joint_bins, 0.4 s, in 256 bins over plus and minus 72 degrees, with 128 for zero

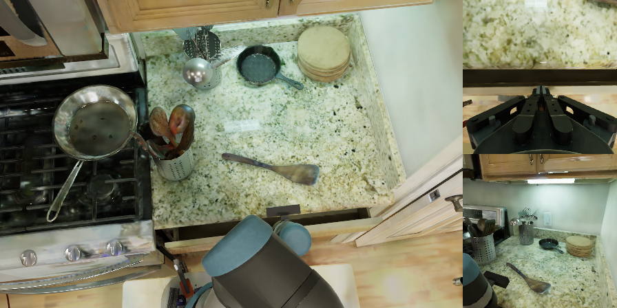R joints -232 -76 157 -181 -77 -50, 338 -123 -14, 28 0 -96, 0 -100 0, 1. Camera 101 50 1227, 38 -4 -93, -12 -99 0

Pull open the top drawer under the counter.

132 142 124 117 127 132 1
